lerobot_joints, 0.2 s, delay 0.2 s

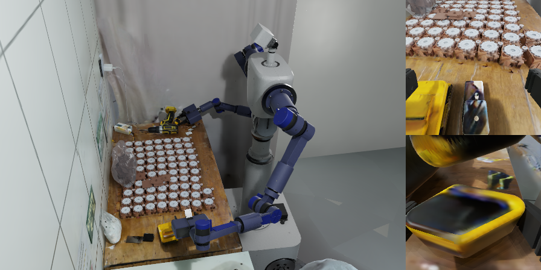R joints -120 111 126 -120 69 53 -81, 454 -388 31, 91 17 -37, 18 -98 0, 66. L joints 53 61 -102 -59 -83 107 85, 468 530 118, 16 -90 -41, -98 -17 -2, 81. Camera 515 1619 1291, -9 -82 -56, -99 11 0
{"right_j1.pos": -119.9, "right_j2.pos": 111.3, "right_j3.pos": 126.2, "right_j4.pos": -120.0, "right_j5.pos": 69.3, "right_j6.pos": 52.8, "right_j7.pos": -80.6, "right_grip.pos": 81, "left_j1.pos": 53.3, "left_j2.pos": 61.2, "left_j3.pos": -102.2, "left_j4.pos": -59.2, "left_j5.pos": -83.0, "left_j6.pos": 107.4, "left_j7.pos": 85.3, "left_grip.pos": 99}

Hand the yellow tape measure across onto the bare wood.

{"right_j1.pos": -124.8, "right_j2.pos": 112.9, "right_j3.pos": 127.2, "right_j4.pos": -132.6, "right_j5.pos": 67.4, "right_j6.pos": 56.9, "right_j7.pos": -72.0, "right_grip.pos": 31, "left_j1.pos": 53.6, "left_j2.pos": 61.2, "left_j3.pos": -102.2, "left_j4.pos": -59.0, "left_j5.pos": -82.9, "left_j6.pos": 107.4, "left_j7.pos": 85.5, "left_grip.pos": 100}
